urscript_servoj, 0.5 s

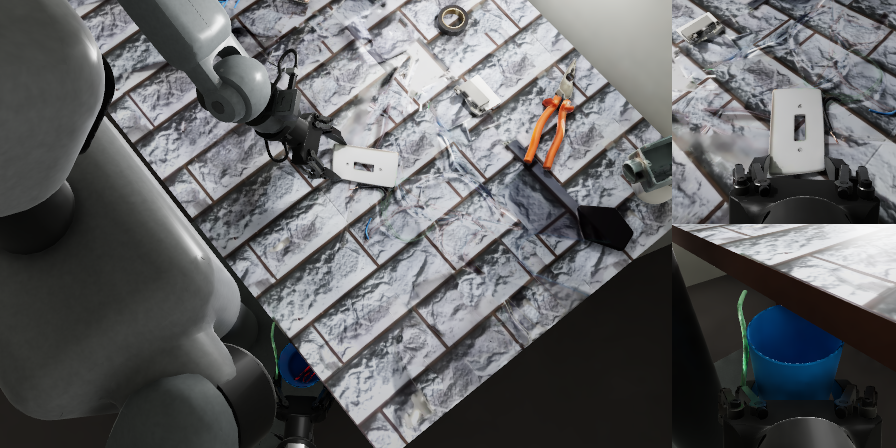R joints 64 -75 -138 84 -8 33 -40, 86 -198 -116, 54 61 -58, 75 -66 0, 79. L joints -8 -47 94 -110 -81 14 -32, 361 36 12, 39 -42 -82, -74 -67 -1, 65. Camera 106 -268 1149, 15 18 -97, 78 -63 0
servoj([1.1103, -1.3070, -2.4072, 1.4734, -0.1338, 0.5820, -0.7044]) # right
rq_move(31) # right
servoj([-0.1466, -0.8253, 1.6453, -1.9263, -1.4114, 0.2456, -0.5632]) # left
rq_move(70) # left

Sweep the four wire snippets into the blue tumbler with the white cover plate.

rq_move(146) # right
servoj([-0.0118, -0.9622, 1.6128, -2.0109, -1.4778, 0.2144, -0.8494]) # left
rq_move(187) # left
